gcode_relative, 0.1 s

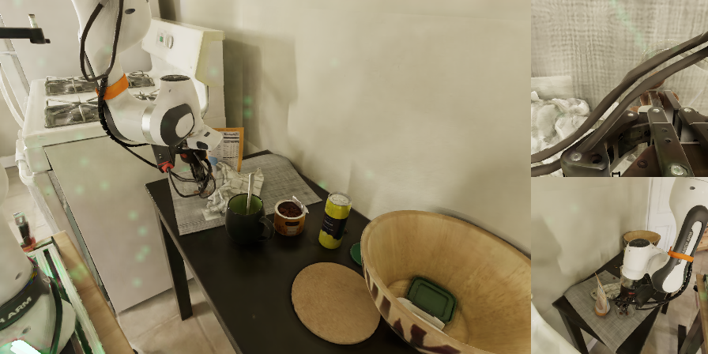R 468 206 30, 15 6 -99, 32 94 10, 10. Camera 105 -426 519, 61 59 -53, 72 -70 5

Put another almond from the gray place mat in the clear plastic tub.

G91 G1 X0.0 Y0.0 Z0.0 A0.0 B0.0 C0.0 S0.2
